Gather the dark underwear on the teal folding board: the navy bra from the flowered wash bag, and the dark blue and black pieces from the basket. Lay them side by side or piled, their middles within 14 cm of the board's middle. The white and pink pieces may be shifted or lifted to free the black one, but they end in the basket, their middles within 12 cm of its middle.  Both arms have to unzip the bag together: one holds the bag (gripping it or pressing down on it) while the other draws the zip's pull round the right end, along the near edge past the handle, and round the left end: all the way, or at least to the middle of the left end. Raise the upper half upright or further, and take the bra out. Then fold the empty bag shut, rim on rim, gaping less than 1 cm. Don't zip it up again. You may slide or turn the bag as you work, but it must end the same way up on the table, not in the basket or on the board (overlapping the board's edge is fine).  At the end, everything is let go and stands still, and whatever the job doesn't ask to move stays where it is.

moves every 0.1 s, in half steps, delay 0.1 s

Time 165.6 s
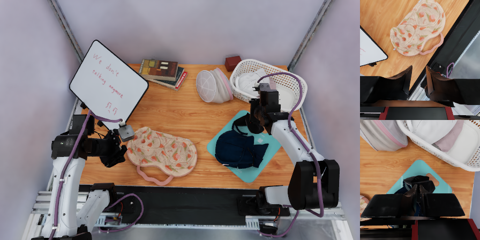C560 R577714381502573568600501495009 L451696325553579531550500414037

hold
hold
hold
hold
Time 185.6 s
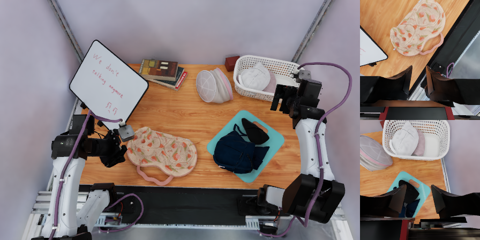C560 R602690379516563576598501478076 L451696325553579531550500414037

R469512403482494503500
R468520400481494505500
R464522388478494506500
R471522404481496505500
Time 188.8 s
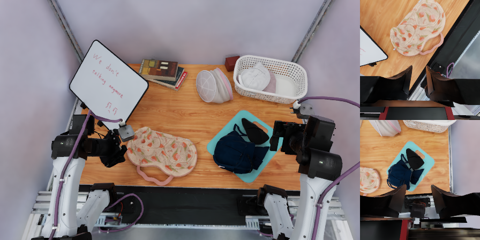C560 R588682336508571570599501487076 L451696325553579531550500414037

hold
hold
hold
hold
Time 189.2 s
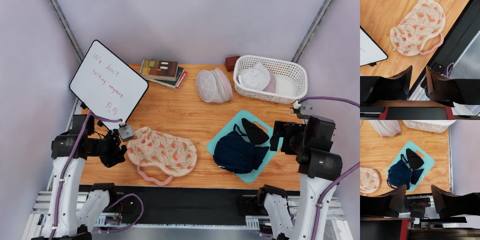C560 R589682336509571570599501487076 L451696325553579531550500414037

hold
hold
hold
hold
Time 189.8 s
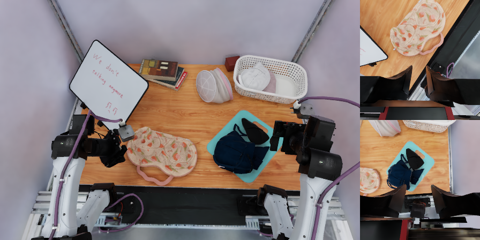C560 R589682336509571570599501487076 L451696325553579531550500414037

done
